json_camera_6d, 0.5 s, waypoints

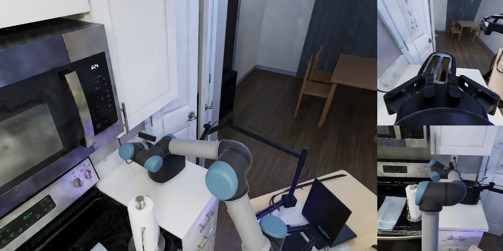R -167 123 1374, 39 3 92, 89 25 -39, 32. Camera 1121, 0 -83 -56
{"arm": {"position": [-0.167, 0.123, 1.374], "rotation": [0.245, -0.967, -0.073, 0.887, 0.253, -0.386], "gripper": 0.032}}

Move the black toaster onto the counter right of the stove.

{"arm": {"position": [-0.168, 0.119, 1.419], "rotation": [0.338, -0.926, -0.168, 0.748, 0.372, -0.550], "gripper": 0.032}}
